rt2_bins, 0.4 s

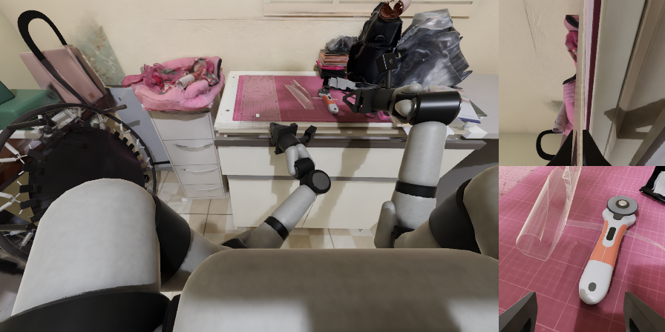R 615 -275 91, 88 31 -35, 33 -94 0, 52. L 585 -24 5, 93 38 2, 2 -1 -100, 3. Base. Camera 63 60 346, 69 0 -72, 0 -100 0

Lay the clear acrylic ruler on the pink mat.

0 128 128 128 128 128 128 107 128 124 127 128 127 129 255 128 128 128
